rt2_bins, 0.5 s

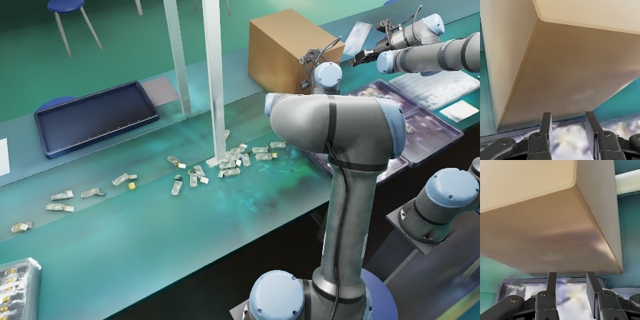R 604 -485 227, 61 41 -68, 12 -90 -43, 28. L 601 -287 220, 64 -48 -60, -27 -87 41, 32. Camera -161 495 956, 56 -33 -76, -50 -87 0

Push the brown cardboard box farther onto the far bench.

0 128 145 57 60 106 133 255 128 120 65 187 99 85 254
